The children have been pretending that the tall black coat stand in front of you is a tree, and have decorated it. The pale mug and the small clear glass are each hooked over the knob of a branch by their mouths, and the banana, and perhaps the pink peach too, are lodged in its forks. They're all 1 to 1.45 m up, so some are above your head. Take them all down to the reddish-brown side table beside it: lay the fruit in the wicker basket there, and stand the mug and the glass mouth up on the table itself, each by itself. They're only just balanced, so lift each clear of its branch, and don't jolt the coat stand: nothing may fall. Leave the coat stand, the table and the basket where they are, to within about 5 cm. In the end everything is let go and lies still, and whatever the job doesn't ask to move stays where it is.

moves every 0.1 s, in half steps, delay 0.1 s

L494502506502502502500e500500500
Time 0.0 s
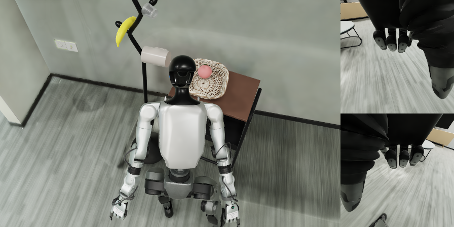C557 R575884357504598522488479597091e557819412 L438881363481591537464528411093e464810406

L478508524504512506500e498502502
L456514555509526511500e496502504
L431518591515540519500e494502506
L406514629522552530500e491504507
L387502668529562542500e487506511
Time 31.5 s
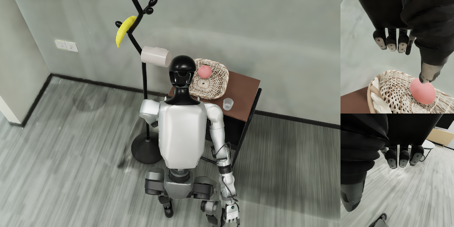C557 R575884357504598522488479597091e557819412 L522817521567546558462454580061e480823458

L430484495511480485500
L428482491513478487500
L453480490511486489500e490508467
L453478486513486493500e491506465
L443474482516484497500
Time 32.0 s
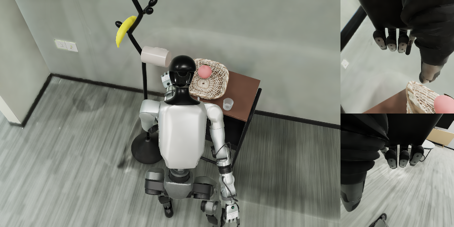C557 R575884357504598522488479597091e557819412 L505817521559539571445455570061e475826450

L432470477520480498500
L451472480518486497500
L453470478518486499500
L448468474518484501500
L442468470518482503500
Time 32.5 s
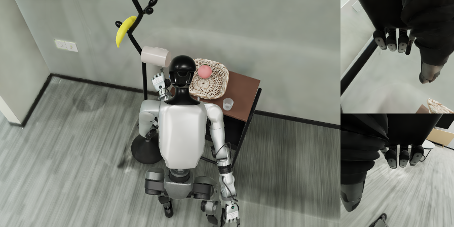C557 R575884357504598522488479597091e557819412 L490814517545532583436447555061e470826443

L458470475516486503500
L468470478514490503500
L471472480514492503500
L473472480512492505500
L479476482510494503500
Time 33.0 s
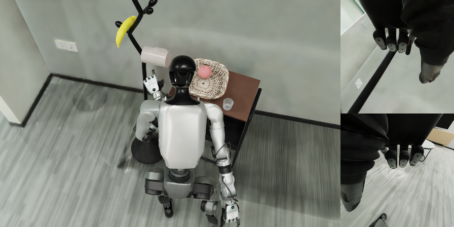C557 R575884357504598522488479597091e557819412 L481810513535527589433441545061e467826439

L485478483510494503500
L489484485508496501500
L489484487508496503500
L489484487506498500500
L491484487506498500500e501498482
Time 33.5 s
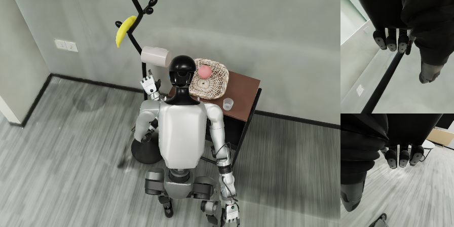C557 R575884357504598522488479597091e557819412 L477808511530525592433437539061e465825437

L493484487506498500500e503498482
L499486490
L505488492
L504492494
L504492494
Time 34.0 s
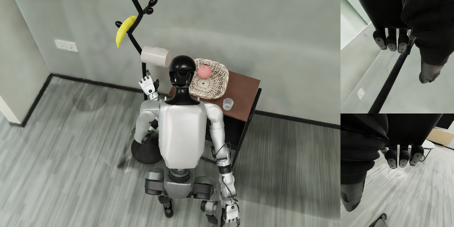C557 R575884357504598522488479597091e557819412 L474807510527524593433435536061e466825435

L506492494
L506494494
L506494494
L504496496
L502498498
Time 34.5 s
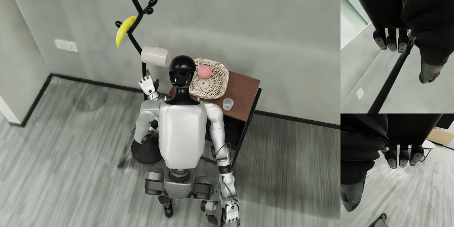C557 R575884357504598522488479597091e557820412 L475806510528522593432435535061e465825435

hold
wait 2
R502500502500498500500e500500500
R506504504500492502500e500498500
R513506511500482504500e500496496
R522514522502468506500e502494494
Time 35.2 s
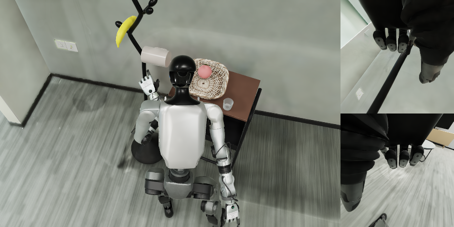C557 R576884357504597522486479597091e557820412 L475806510528522593432435536061e465825435

R530516528502458506500e500494494
R537522545506448506500e503490492
R540526559508442505500e503490490
R540528575512434503500e503490490
R539532595518426501500e503490490
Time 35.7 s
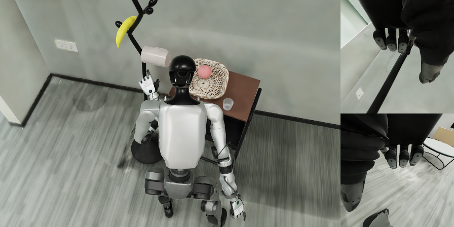C557 R582889367491597524455475586091e557818411 L475806510528522593432435536061e465825435

R533532617524422498500e501490492
R522526636530420496500e501488490
R502522661542418497500e501484488
R485512675550420496500e501488490
R464496684559422494500e503490492
